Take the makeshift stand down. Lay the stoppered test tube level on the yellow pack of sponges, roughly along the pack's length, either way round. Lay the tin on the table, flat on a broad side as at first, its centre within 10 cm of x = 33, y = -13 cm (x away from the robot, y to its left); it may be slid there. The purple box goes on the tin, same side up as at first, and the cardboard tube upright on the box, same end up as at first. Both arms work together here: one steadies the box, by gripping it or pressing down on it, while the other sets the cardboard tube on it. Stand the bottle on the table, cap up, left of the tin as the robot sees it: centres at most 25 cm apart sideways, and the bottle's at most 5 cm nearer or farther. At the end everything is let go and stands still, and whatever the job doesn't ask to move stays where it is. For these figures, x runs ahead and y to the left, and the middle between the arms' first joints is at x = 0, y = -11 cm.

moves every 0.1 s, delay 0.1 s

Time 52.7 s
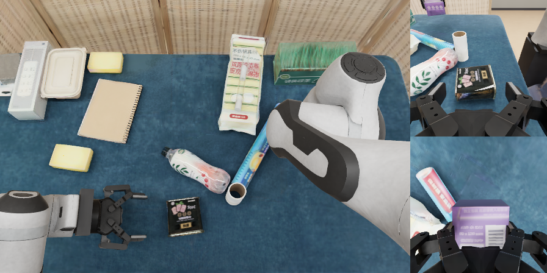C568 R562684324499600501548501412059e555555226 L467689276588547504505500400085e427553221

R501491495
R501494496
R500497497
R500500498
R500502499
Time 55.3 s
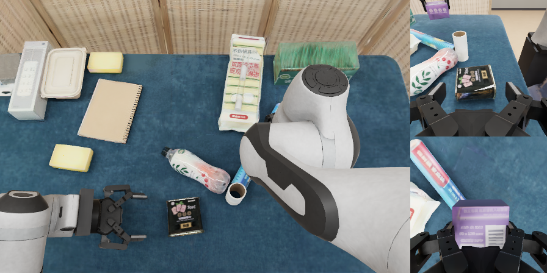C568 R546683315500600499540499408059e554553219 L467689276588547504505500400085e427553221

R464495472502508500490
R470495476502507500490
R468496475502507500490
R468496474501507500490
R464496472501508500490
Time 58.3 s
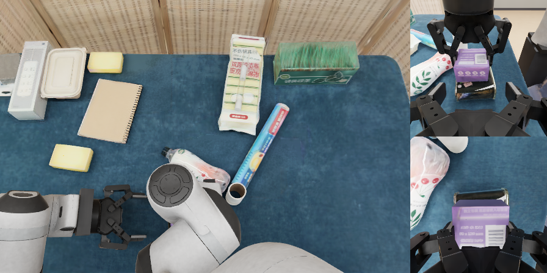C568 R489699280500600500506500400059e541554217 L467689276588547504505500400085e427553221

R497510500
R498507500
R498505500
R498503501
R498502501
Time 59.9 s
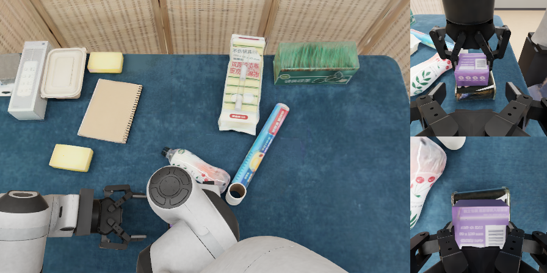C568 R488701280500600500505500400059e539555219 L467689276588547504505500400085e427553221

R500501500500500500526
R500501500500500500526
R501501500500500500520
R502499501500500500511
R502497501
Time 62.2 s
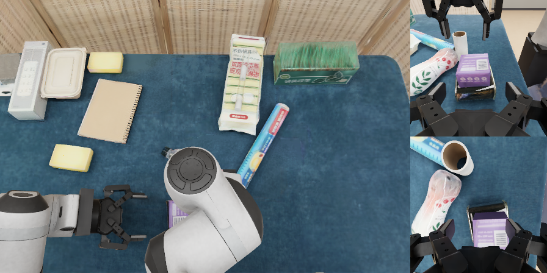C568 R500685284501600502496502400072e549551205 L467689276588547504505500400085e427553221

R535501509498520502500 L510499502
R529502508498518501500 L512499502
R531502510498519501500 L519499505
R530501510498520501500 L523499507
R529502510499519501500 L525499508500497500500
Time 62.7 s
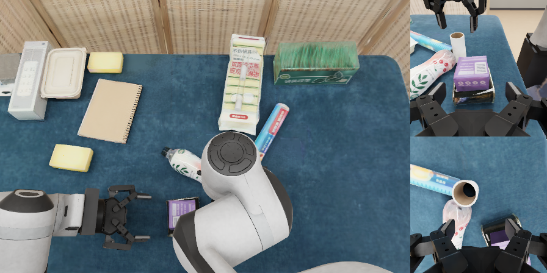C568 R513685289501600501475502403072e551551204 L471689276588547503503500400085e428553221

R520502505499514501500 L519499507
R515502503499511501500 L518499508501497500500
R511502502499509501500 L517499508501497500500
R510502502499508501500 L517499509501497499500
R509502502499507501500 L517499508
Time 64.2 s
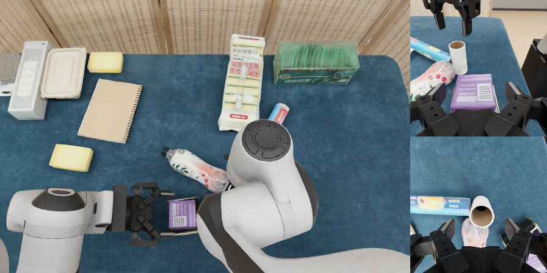C568 R524685294500600501454501411072e553551205 L484689278588547504505499400085e432553221

R499502499 L503500508
R499502500 L502500506
L502501504
L501502502
L500502501
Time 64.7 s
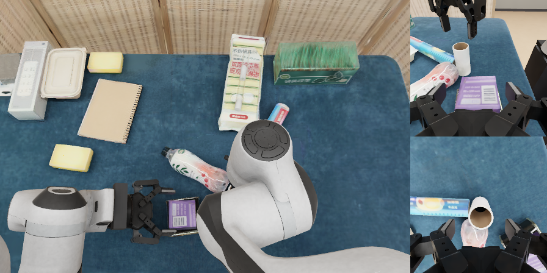C568 R524686293500600500454500411072e552551205 L485688279588547506507500400085e432553221

R498499501 L500502500
R498499501 L500502500
R499499501
hold
hold
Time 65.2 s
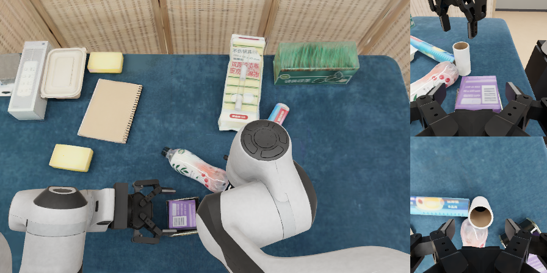C568 R524686293500600500454500411072e552551206 L485689280588547506507499400085e432553221

hold
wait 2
R499513500
R499525500
R499536500 L499502498
R499543501 L499504497
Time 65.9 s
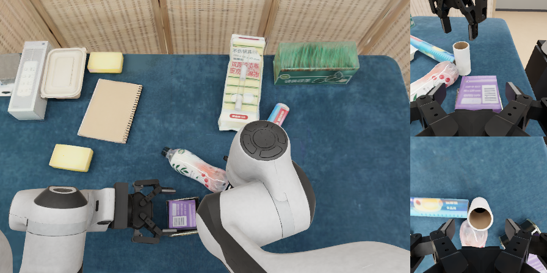C568 R524688293501600499454500411072e552551208 L485689280588547506507499400085e432553222

R499540501 L499509496
R499534501 L500514496
R499523502 L501518497
R499515502 L502521498
R499508503 L504522500
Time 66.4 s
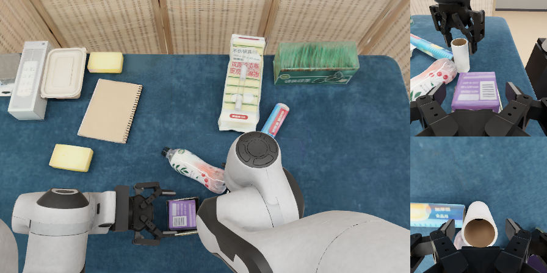C568 R524701293501600498454498411072e548553219 L485692279588547506507499400085e432555225

R499504504503499501500 L505522501
R499502504503499501500 L504520502
R499501503 L503517502
R500501503502499501460 L502511502
R500501503502499501460 L501507502
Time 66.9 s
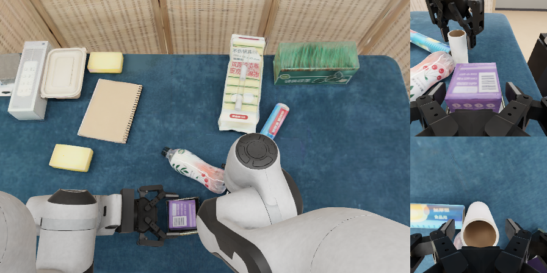C568 R523702293500600498453499411070e548554221 L486698278588547506507499400085e433557233

R500502502502499501460 L500503501
R500502501501499501460
R501501499501499500460
R501501498500499500460
R501501498500499500460
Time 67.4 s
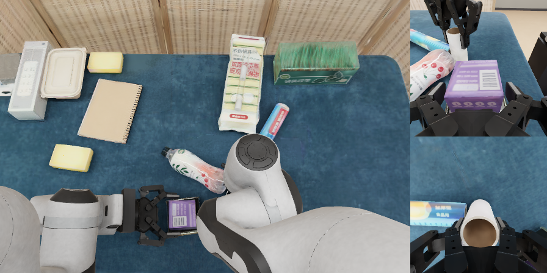C568 R523702294500600500454500411043e548554221 L487699279588547506507499400085e434558235

R501501498500499500460
R501501498
R501501498
R501501498
R501501498
R501486498
R501471498
R501467498
R502455497
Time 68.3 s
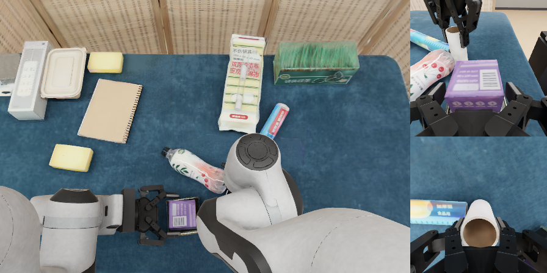C568 R523700294500600501454500411043e548553220 L487699279588547506507500400085e434558235

R502449496
R502448495
R502451495
R502464494
R502469494
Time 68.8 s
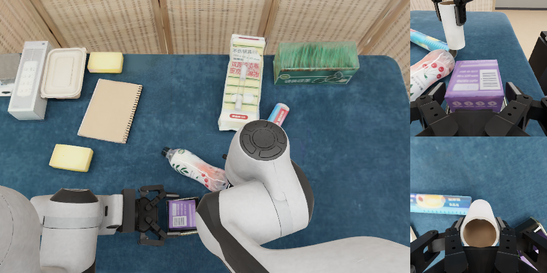C568 R523686295500600502454501411043e552551208 L487700279588547506507500400085e434558235

R501474494
R501475494
R501476495
R501478495
R501479495
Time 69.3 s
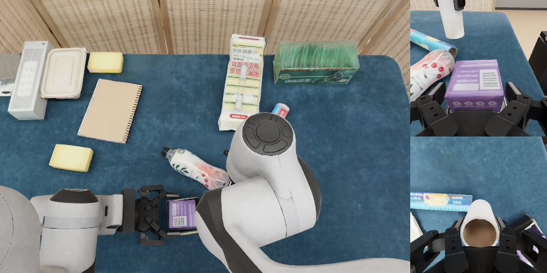C568 R523680295500600502454502411043e554551202 L487700279588547506507499400084e434558235

R501480494
R501480494
R501481494
R501484495
R501487495
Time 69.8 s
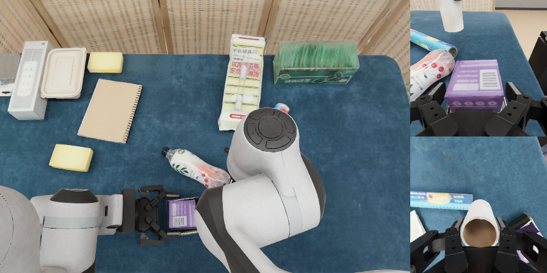C568 R523676295500600502454502411043e555551199 L487700279588547506507499400084e434558235

R501489495
R501490494
R501490494
R500491496
R500494497
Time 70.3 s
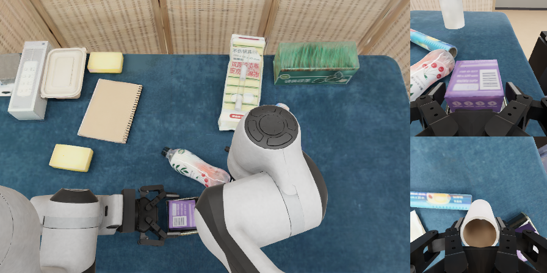C568 R523674294500600501454501411043e555551197 L487700279588547506507499400084e434558235

R500497498
hold
hold
R501502500
R500502500
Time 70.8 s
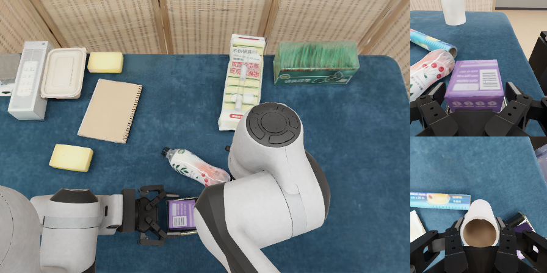C568 R523673293500600500454500411043e555551196 L487700279588547506507499400084e434558235

R500502500
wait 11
R488499497 L500500500501500500460
R477499493501499500490 L500500500501500500460
R464499488501498500490 L500500500501500500460
R456498485 L500501500500500500460
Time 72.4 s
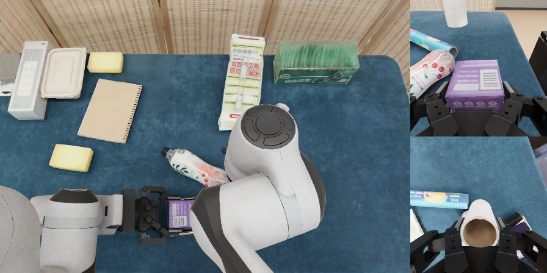C568 R520673292500600500456500410043e555551196 L487700279588547506507500400068e434558235

R452497483501499500490 L500501499500500500460
R462497488 L500501500500500500460
R462496489501500500490 L500500500500500500460
R461496489501500501490
R456497488500499501490 L500500500
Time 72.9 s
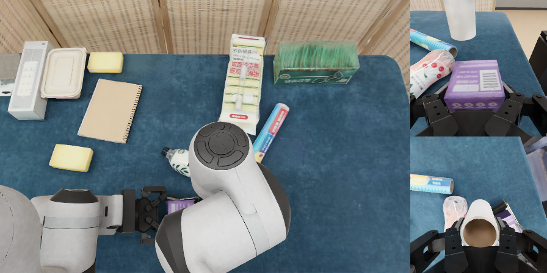C568 R506673286500600500460500408043e553551195 L487700279588547506507500400063e434558235

R463498490
R465500491
R469502493500501500490 L500501500
R471503494
R474503495
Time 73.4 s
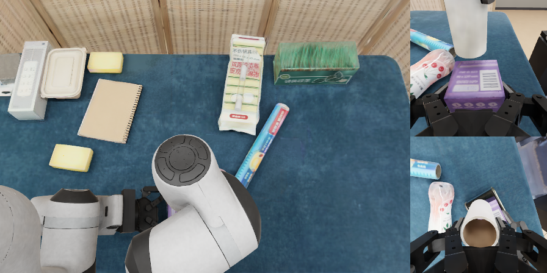C568 R494673281500600500463500407043e551551196 L487700279588547506507500400063e434558235

R479506497500501500490
R484508499
R488509501
R489510501
R490507502
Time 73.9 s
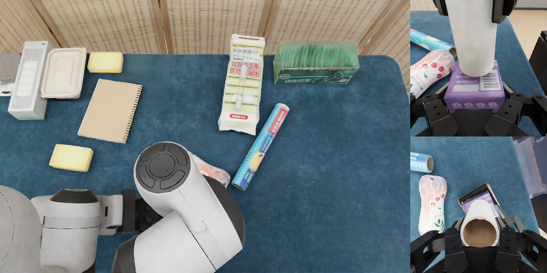C568 R489676279500600499464499407043e549551199 L487700279588547506507500400063e434558235

R492507502 L500502500
R493507502
R494507502
R494505502
R495503502
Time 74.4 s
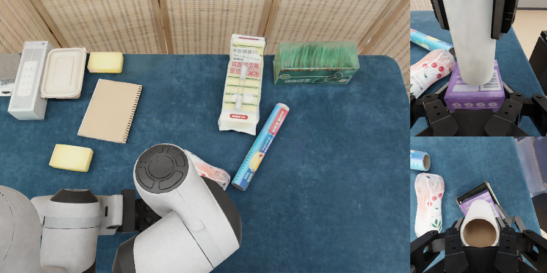C568 R488678279500600498463499407043e548551201 L487700279588547506507500400063e434558235

R495501502
R495501502
R495501502
R496501502
R497501501
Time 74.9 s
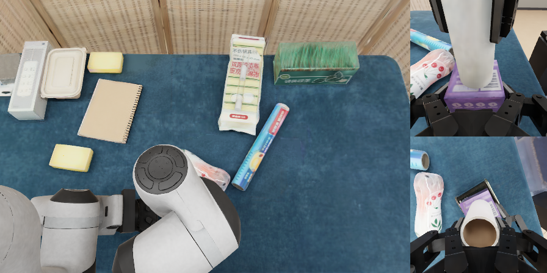C568 R487679279500600499462499407043e548551202 L487700279588547506507500400063e434558235

R499501501
hold
hold
R501500502
R501500502
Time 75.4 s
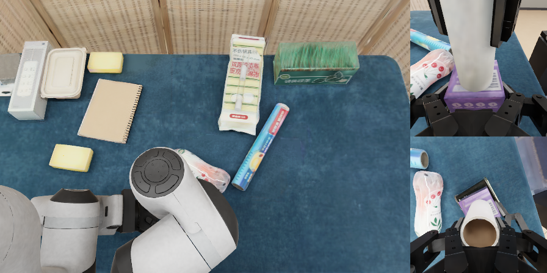C568 R486679279500600500462500408043e548551202 L487700279588547506507500400063e434558235

R501500502
R501500502
hold
hold
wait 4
R501500499500500500529
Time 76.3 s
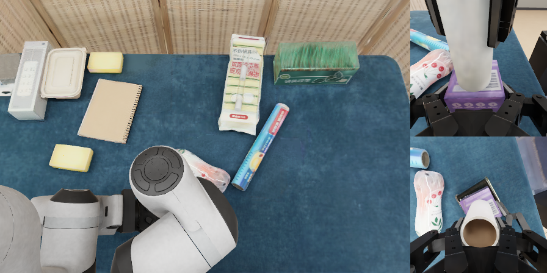C568 R486679280500600500462500408043e547551203 L487700279588547506507500400063e434558235

R501500499500500500529
R501500499500500500529
R501500499500500500522
R500499499500500500514
R500499499501500500505
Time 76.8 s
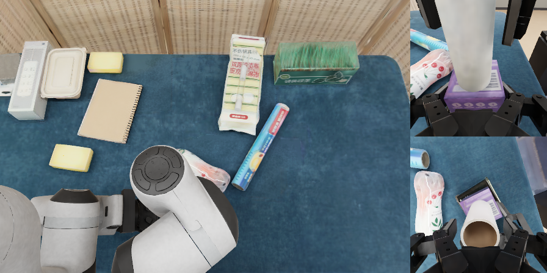C568 R487679280500600500462500408069e547551203 L487700279588547506507500400063e434558235

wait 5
R501499498
R501499498
R501491499
R501483499
R503472499
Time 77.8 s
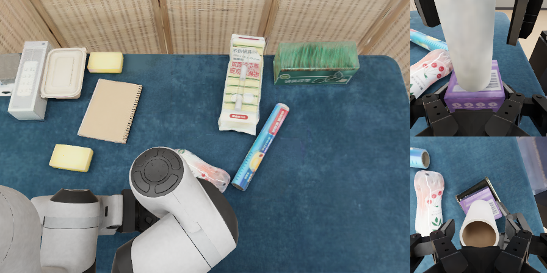C568 R486679280500600501462501408072e548551202 L487700279588547506507500400063e434558235

R506464496
R518461492 L500502500500500500521
R528461489 L500502500500500500521
R535465487497500501500 L500502500500500500521
R543473489497499501513 L500501500500500500515
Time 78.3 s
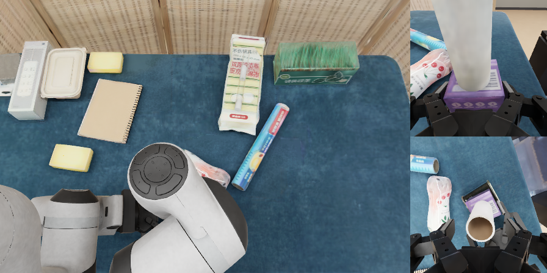C568 R490668280501600503461503408072e552551193 L487700279588547506507500400075e434559235

R548481492497498502513 L500499501500500500505
R551486495497498502510 L501498502
R540491495497498502500 L501497503
R540491496497498501500 L500494502
R542491497497497501500 L498491501
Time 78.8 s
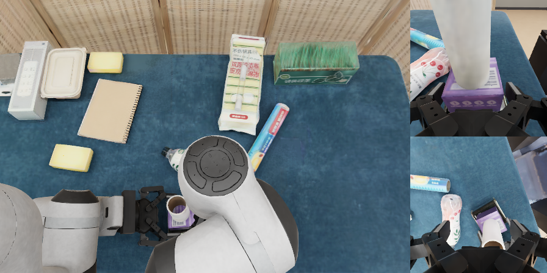C568 R506662279500600503460503408085e559553182 L487701278588547506507500400084e434559236

R548491499497497500500 L497488500
R541492499497497500500 L497488499
R542491499498498501500 L495484497
R543491499498497501500 L494481495
R548490499498497500500 L492478493
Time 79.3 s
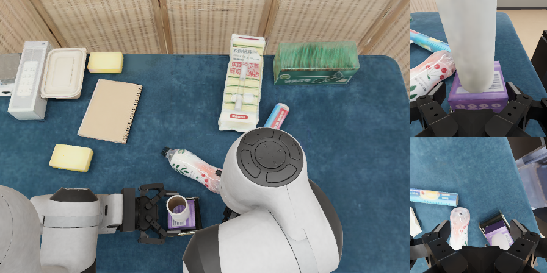C568 R520660281500600502460502409085e562554176 L487699280588547507507502400084e434558234

R540491498498497500500 L492480491
R541491498498497501500 L487480491
R543491498497497501500 L483481490
R548491499497497501500 L480480490
R540492498497498501500 L483482491
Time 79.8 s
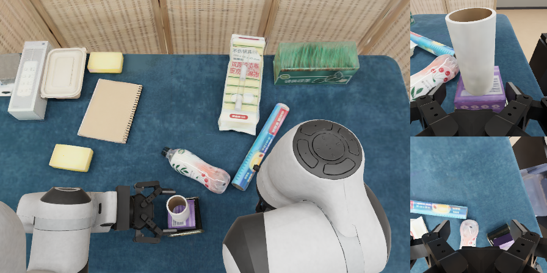C568 R535658282500600502460502408085e563556171 L484694280588547507507502400084e432556229

R539492498498498501500 L474482491
R540492498498497501500 L465483492
R537492498498497501500 L462484492
R527493497497497501500 L462484499499502501500
R516494496497497501500 L465485505499504504500
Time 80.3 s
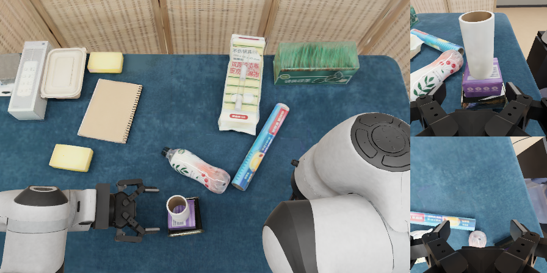C568 R549657284500600503460502409085e563557169 L473691281587549507507502400084e429554224

R508495496497497500500 L479486518500508509500
R505495496497497500500 L490488530501510514500
R505495496497497500500 L502492539502513518500
R504495496497498501500 L510496543502514521500
R504495498 L512498532501512517500
